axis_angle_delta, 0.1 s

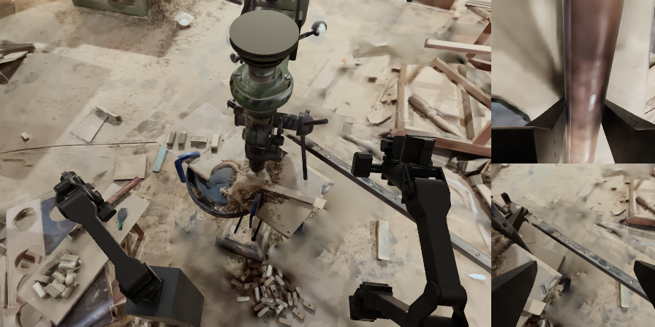R 350 -313 275, 74 0 -67, 1 -100 0, 86. L 331 644 -216, 13 -9 -99, 60 80 1, 25. Camera -109 27 979, 51 3 -86, 8 -100 1

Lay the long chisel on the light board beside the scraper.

right rotation: 0.22 -0.94 -0.26 0.1
left position: 0.0 0.0 0.0; gripper: 5.1
